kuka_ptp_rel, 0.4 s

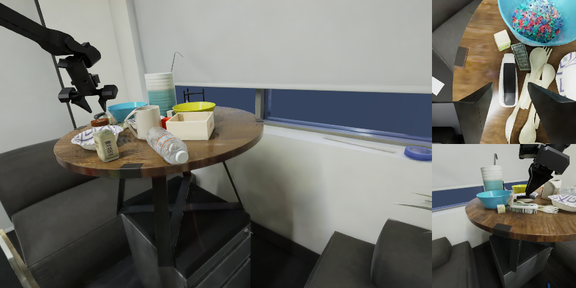R joints 24 120 98 -43 -8 -17, 450 224 83, 32 30 -90, 68 -74 0, 49. Camera 76 -619 230, 74 56 -36, 59 -81 -5

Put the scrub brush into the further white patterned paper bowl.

PTP_REL {A1 0.45, A2 2.20, A3 -0.38, A4 2.59, A5 0.18, A6 0.38}
GRIP(49.5)
